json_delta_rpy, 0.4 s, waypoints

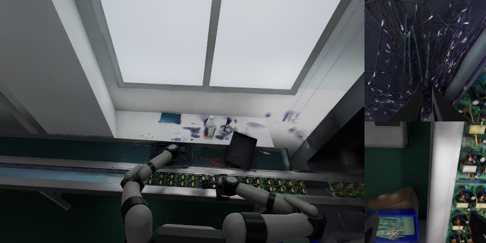R 306 -171 128, 1 2 -100, 100 2 1, 89. L 516 128 28, 0 1 -100, -89 -46 0, 11. Camera -91 16 1161, 65 4 -76, 6 -100 1

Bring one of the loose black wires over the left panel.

{"left": {"position": {"x": -1.6, "y": 1.8, "z": -4.2}, "rotation": {"roll": -0.6, "pitch": 0.3, "yaw": -0.3}, "grip": 0.11}}
